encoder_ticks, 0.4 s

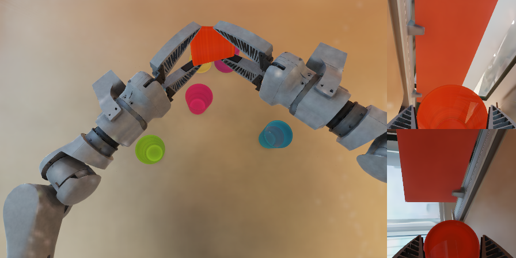R joints -59 -31 -8 -111 120 -28 -17, 559 -21 256, 69 70 -20, -12 -16 -98, 63. L joints 61 15 -1 -95 -115 44 0, 555 32 248, 72 -69 4, 11 17 98, 82. Camera 298 61 626, 23 -5 -97, -4 -100 4
1382,1700,1951,783,3409,1726,1857,63,2740,2216,2036,969,745,2554,2049,82

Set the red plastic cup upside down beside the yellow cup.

1401,1693,1958,723,3383,1729,1751,57,2723,2193,2053,1062,748,2582,1942,100
